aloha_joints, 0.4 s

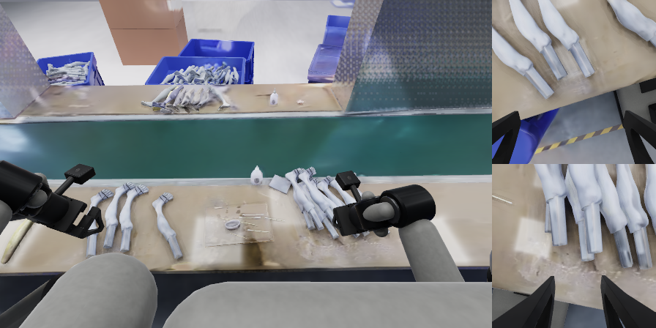R joints 24 26 0 -147 14 89 -2, 401 -192 128, 42 9 -91, 24 -97 1, 40. L joints 37 69 49 -130 24 74 -52, 365 450 179, 25 -7 -97, -30 -95 -1, 89. Torso joints 705. Base. Camera 64 61 693, 69 0 -72, 0 -100 0
[0.650, 1.196, 0.863, -2.272, 0.418, 1.299, -0.913, 0.99, 0.424, 0.453, -0.001, -2.563, 0.249, 1.548, -0.040, 0.44, 0.705, 0.000, 0.000, 0.000]

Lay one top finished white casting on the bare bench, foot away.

[0.650, 1.196, 0.863, -2.272, 0.418, 1.299, -0.913, 0.99, 0.424, 0.453, -0.002, -2.563, 0.249, 1.548, -0.040, 0.44, 0.705, 0.020, 0.000, 0.001]
